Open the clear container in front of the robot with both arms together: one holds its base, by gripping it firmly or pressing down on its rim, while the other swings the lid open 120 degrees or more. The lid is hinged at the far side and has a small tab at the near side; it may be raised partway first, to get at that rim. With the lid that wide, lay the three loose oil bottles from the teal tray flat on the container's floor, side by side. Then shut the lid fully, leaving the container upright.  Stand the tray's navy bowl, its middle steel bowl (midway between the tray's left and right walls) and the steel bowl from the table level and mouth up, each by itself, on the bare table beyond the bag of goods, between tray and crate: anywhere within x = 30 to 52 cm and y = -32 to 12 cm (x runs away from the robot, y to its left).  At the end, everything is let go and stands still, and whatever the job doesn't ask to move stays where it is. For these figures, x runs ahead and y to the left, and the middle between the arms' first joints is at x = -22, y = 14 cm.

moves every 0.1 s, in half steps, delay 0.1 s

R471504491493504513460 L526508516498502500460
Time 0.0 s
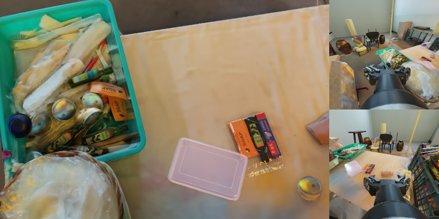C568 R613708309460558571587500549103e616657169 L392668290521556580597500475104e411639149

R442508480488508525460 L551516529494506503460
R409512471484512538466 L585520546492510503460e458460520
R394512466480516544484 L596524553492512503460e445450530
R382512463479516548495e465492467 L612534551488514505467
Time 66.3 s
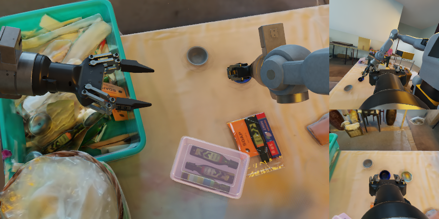C568 R552735373493587548599499517072e607599301 L495664327599511494496478403073e384617261

R560444474e567466447
R571446467e578468434
R575448465
R571450465
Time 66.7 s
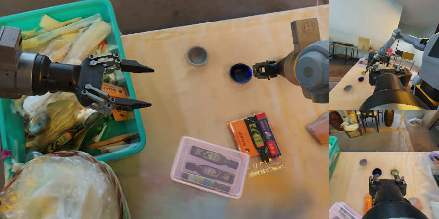C568 R567724367493587548599499517072e619592290 L495664327599511494496478403073e384617261

R569452467
R554460473
R544468478
R519482488
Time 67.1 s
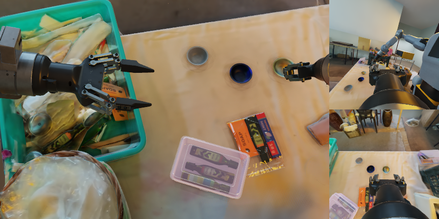C568 R579716362493587548599499517072e629588278 L495664327599511494496478403073e384617261

R504494496
R496498496
R498498498
hold
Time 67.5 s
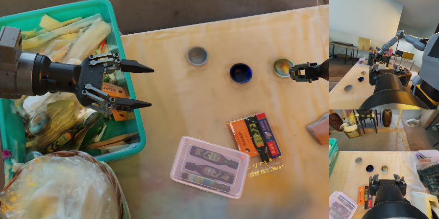C568 R580715361493587548599499517072e631588276 L495664327599511494496478403073e384617261

hold
hold
hold
hold
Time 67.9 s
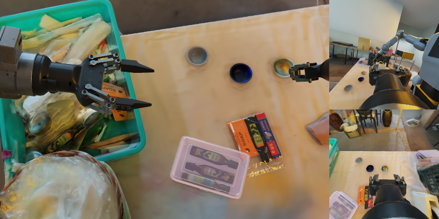C568 R580715361493587548599499517072e631588276 L495664327599511494496478403073e384617261

hold
hold
hold
hold
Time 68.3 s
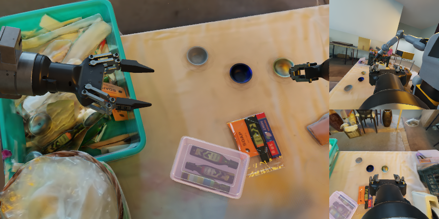C568 R580715361493587548599499517072e631588275 L495664327599511494496478403073e384617261

hold
hold
hold
hold
